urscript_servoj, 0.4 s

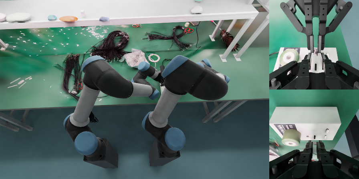R joints -224 -74 112 -94 -58 38, 467 -333 117, 3 71 -70, -100 4 0, 9. L joints -231 -53 103 -177 -117 31, 467 -300 102, -2 -70 -71, -100 3 0, 21. Camera -182 -23 1049, 53 -1 -85, -4 -100 -1
servoj([-3.9047, -1.2880, 1.9514, -1.6450, -1.0148, 0.6663]) # right
rq_move(229) # right
servoj([-4.0373, -0.9248, 1.7973, -3.0896, -2.0400, 0.5416]) # left
rq_move(191) # left

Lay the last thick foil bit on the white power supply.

rq_move(255) # right
servoj([-4.0230, -0.9540, 1.8197, -3.0802, -2.0489, 0.5538]) # left
